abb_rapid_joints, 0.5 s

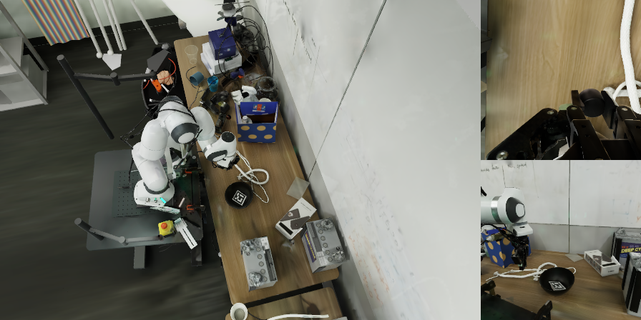R joints 24 20 -4 -152 -1 171 93, 377 144 122, -2 -2 -100, 95 32 -3, 23. Camera 378 -762 1980, 3 46 -89, 100 -8 0
MoveAbsJ [24.4,20.3,-3.5,-151.5,-1.3,171.0,93.3], vmax, fine, tool0;
g_MoveTo 22.8;

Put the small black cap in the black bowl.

MoveAbsJ [16.0,18.3,-4.9,-153.4,3.0,172.5,92.3], vmax, fine, tool0;
g_MoveTo 0.1;
